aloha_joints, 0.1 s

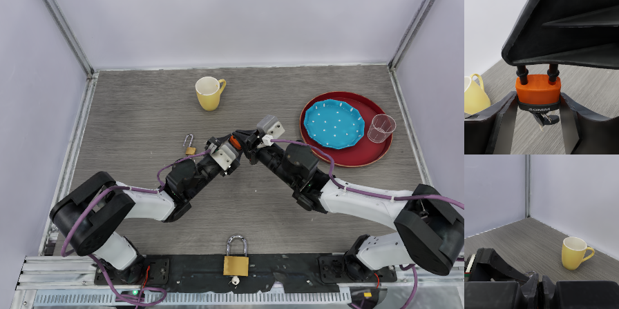R joints 49 77 36 46 3 -5, 295 9 237, 70 71 7, 70 -71 8, 7. L joints -45 89 24 68 0 20, 307 17 164, 71 -70 5, -65 -68 -34, 48. Camera -173 7 954, 49 2 -87, -1 -100 -3
[-0.780, 1.556, 0.426, 1.181, -0.004, 0.345, 0.55, 0.849, 1.346, 0.621, 0.795, 0.055, -0.090, 0.08]

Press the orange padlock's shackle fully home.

[-0.780, 1.531, 0.439, 1.176, 0.009, 0.345, 0.04, 0.847, 1.356, 0.604, 0.775, 0.053, -0.093, 0.00]
